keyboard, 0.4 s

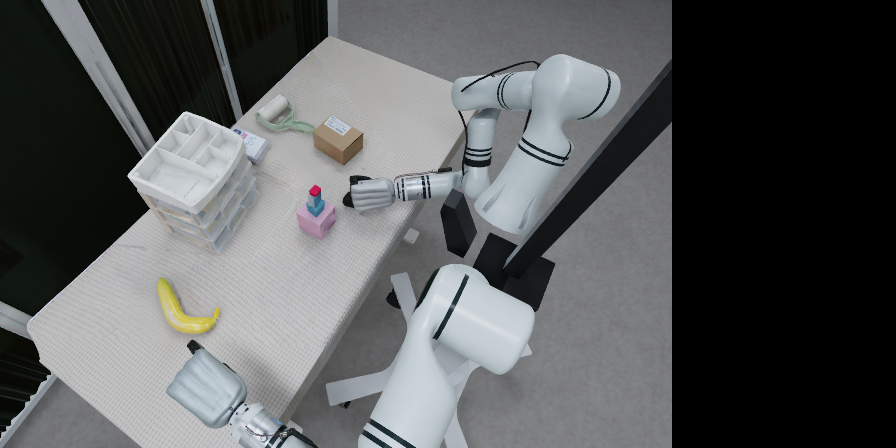R 52 899 647, -30 77 56, -88 0 -48, 28, tips -16 94 116, -34 120 141, -33 83 87, -45 85 69, -60 80 59. L -219 734 162, -24 81 54, -71 -53 47, 37, tips -11 93 120, 6 125 147, 14 81 85, 30 86 76, 47 83 69. Camera 915, 0 86 51, 100 0 0

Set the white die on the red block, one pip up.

R> r18 k7 l4 z6 L> z6
